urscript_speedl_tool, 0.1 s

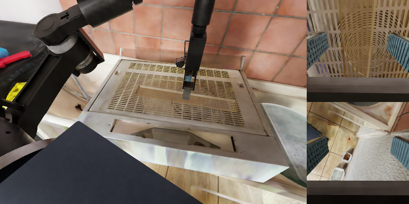R 584 269 -70, 17 95 25, 98 -20 9, 84. L 122 355 399, 1 100 -2, 22 2 97, 81. Base. Head 32 47. Camera 528, 0 72 69, 100 0 0

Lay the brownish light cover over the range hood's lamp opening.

speedl(in_tool([0.000, 0.000, 0.000, 0.00, 0.00, 0.00]), a=5) # right
rq_move(0) # right
speedl(in_tool([0.000, -0.001, 0.006, 0.00, 0.00, 0.00]), a=5) # left
rq_move(0) # left
set_base([0.000, 0.000, 0.00])
set_head([0.00, 0.00])
